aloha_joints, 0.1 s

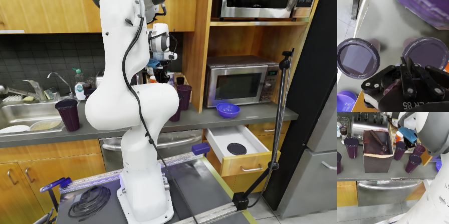R joints 2 12 -29 -120 7 131 40, 515 -252 322, 0 0 -100, 95 31 0, 10. Camera -459 74 710, 82 -31 -48, -35 -94 0
[0.032, 0.210, -0.502, -2.091, 0.123, 2.279, 0.698, 0.11]

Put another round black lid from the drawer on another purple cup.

[0.024, 0.240, -0.494, -2.088, 0.140, 2.299, 0.686, 0.00]
